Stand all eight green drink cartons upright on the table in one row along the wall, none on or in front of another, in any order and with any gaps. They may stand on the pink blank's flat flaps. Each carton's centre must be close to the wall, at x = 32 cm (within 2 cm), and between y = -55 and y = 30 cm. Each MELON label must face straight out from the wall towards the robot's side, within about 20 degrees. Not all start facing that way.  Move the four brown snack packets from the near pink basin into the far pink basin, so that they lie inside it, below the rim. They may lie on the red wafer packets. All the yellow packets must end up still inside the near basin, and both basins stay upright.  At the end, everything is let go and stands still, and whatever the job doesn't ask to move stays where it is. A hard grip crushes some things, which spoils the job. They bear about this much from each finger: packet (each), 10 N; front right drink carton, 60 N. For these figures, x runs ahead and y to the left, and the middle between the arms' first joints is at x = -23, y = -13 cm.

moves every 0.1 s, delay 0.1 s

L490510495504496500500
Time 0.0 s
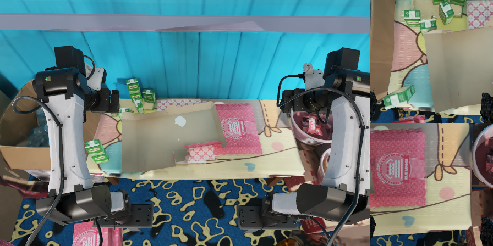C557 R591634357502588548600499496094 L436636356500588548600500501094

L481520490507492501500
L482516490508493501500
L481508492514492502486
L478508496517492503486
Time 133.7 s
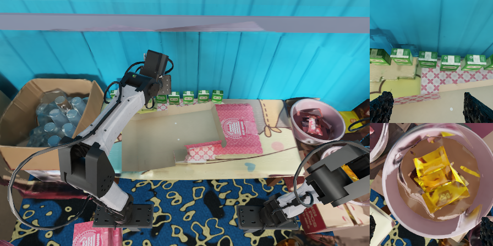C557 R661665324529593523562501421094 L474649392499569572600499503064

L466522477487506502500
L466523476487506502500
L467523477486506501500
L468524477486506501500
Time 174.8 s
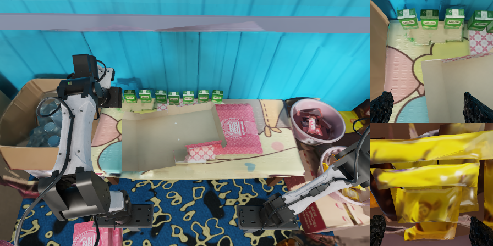C557 R664699327500600500470500404076 L436649373501582558600500499064

R501517500
R500516500
R500515500
R500515500
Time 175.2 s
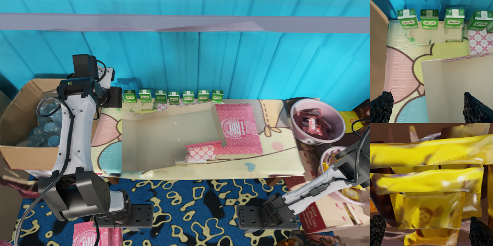C557 R665701327502600500470501405076 L436649373501582558600500499064

R499514500
R499514500498499503500
R498514499498499503500
R498513499498499503500
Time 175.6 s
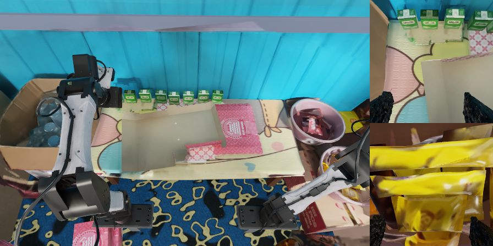C557 R665701327502600501470501405076 L436649373501582558600500499064

R498513500499499503500
R498513500499499504500
R497512500499499503500
R498509500
R499503500
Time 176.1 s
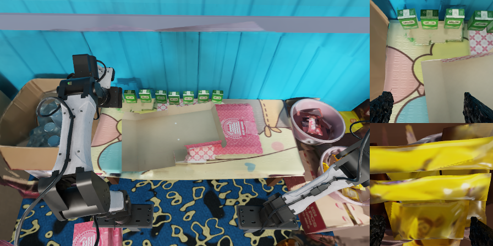C557 R665704327500600500470500405076 L436649373501582558600500499064

hold
hold
hold
R500500500500500501483
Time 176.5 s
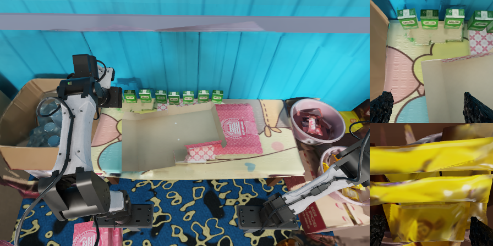C557 R665705327500600500470500405076 L436649373501582558600500499064

R499500500500500501483
R499500500500500501492
hold
hold
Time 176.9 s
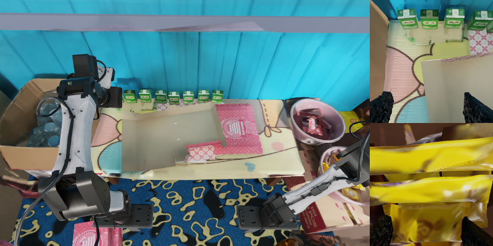C557 R665705327500600499470499405061 L436649373501582558600500499064

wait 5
R500487500
R500475500
R508464497500498500500
R515459494500497500500
R526470488500496500500
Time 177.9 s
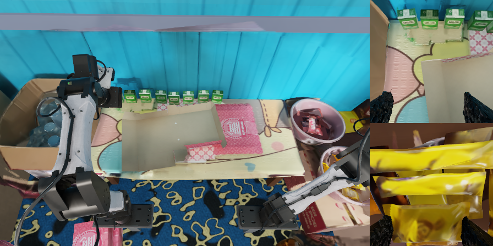C557 R667699327500600500471500404061 L436649373501582558600500499064

R530486483499496502500
R522499483498496504500
R523502483498495504500
R525498486498495503500
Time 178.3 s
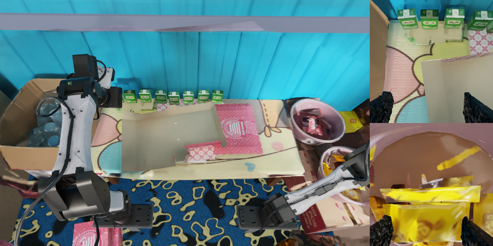C557 R678694324501600500473501404061 L436649373501582558600500499064

R527495488499495501500
R519504489499496501500
R507511491499497502500
R504514494499498502500
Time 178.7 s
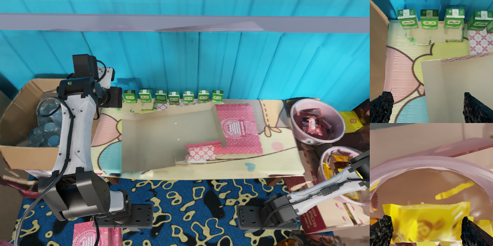C557 R687695321501600500476500403061 L436649373501582558600500499064

R504510496
R504509497
R505508498
R505508498
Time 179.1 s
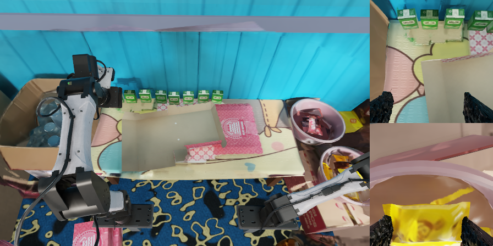C557 R687699320497600499477499403061 L436649373501582558600500499064

R505511499
R504513498
R505513498
R505513498
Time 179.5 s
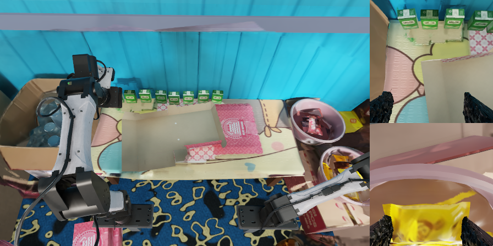C557 R687701320498600499477499403061 L436649373501582558600500499064

R505510499
R505507498
R504506498
R504505498
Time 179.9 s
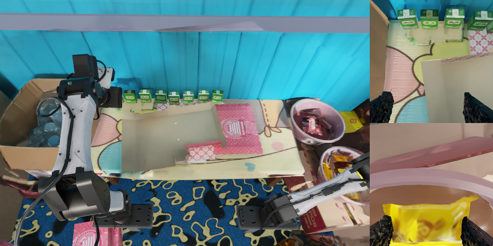C557 R688702320498600499477499403061 L436649373501582558600500499064

R503505498
R503504499
R502502499
hold
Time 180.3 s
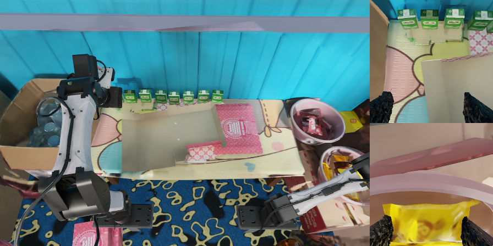C557 R688704320499600500477499403061 L436649373501582558600500499064

hold
hold
hold
hold
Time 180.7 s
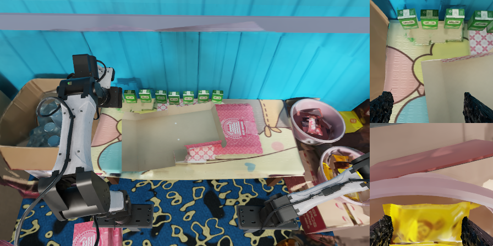C557 R689704320500600500477500403061 L436649373501582558600500499064

R499499500500500500509
R500499500500500500509
R500499500500500500505
hold
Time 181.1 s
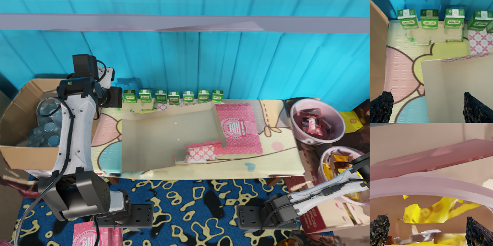C557 R688704320499600500477500403069 L436649373501582558600500499064

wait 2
R500486500
R501473500
R493459505500492500486
R485450509500483500486
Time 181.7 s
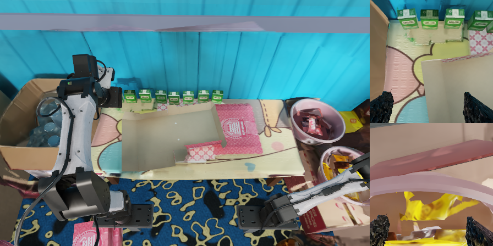C557 R689701320500600500478500403066 L436649373501582558600500499064

R481462507499467502493
R484467505499454501500
R491470506501444498500
R494473507501439498500
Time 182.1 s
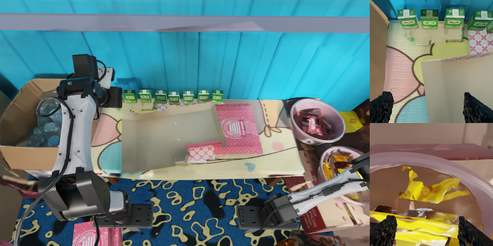C557 R687697320497600499506499400056 L436649373501582558600500499064

R495474507501436497500
R496475507501435497500
R497475507501435497500
R497475507501434497500
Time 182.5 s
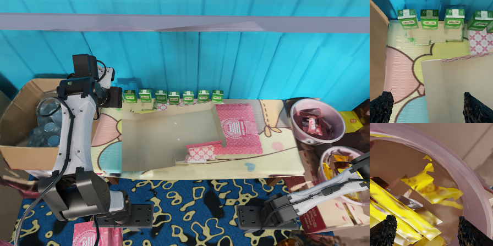C557 R686696320497600499560502420056 L436649373501582558600500499064

R486478511501447497500
R477480515501460497500
R472482517501472496500
R480483518501479494500
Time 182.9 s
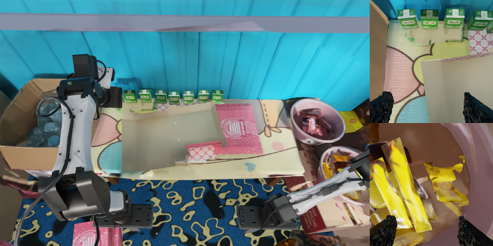C557 R681696321494600499590505457056 L436649373501582558600500499064

R490485514502486493500
R498490510501492493500
R500494507501495494500
R501495507501497495500
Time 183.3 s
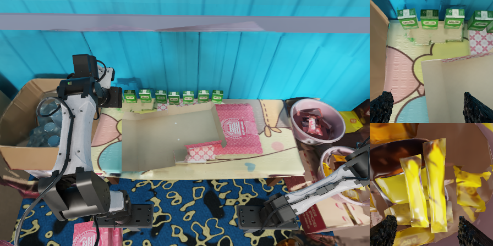C557 R676696323495600499595505469056 L436649373501582558600500499064

R501494508501497495500
R501494508501498494500
R500495508501498495500
R499495508501498495500
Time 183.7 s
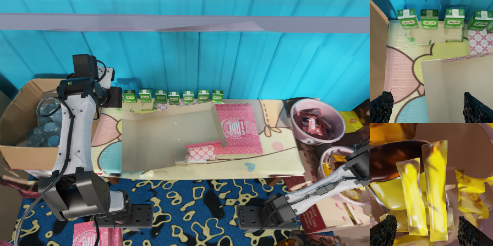C557 R676700323495600499595504470056 L436649373501582558600500499064

R502490508501498494500
R502488508501498495500
R502485507501498495500
R502484507501498495500
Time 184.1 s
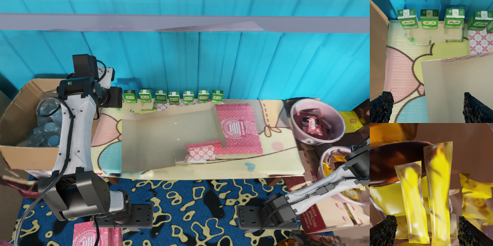C557 R675702324495600499595504470056 L436649373501582558600500499064

R502484507501498495500
R501484507501498495500
R501485506501499496500
R501490503500499497500
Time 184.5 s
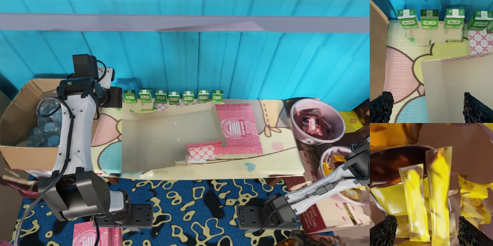C557 R675699325498600500596502471056 L436649373501582558600500499064

R500497500
hold
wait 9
R500507501500498500500
R500512502500497500500
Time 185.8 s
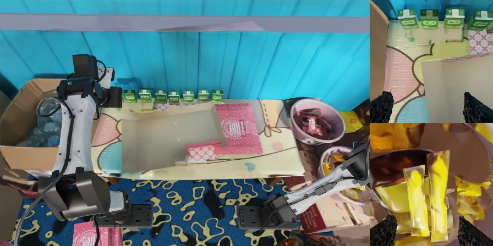C557 R676697326500600500596500472056 L436649373501582558600500499064

R500513502500496500500
R502513502501495500500
R503512502501495500500
R503513502500495500500
